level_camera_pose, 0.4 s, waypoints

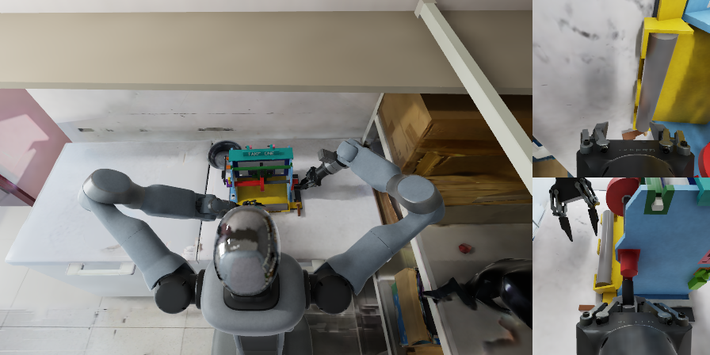R 145 1063 666, -57 82 -3, -5 0 100, 18. L -18 1106 556, 70 67 25, -5 -31 95, 65. Camera 1177, -1 83 56, 100 1 0
R536766416443582497495500600018 L495777389570567525495469595065

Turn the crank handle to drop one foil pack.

R537766416443582498496500600033 L496777389570567525495469595065
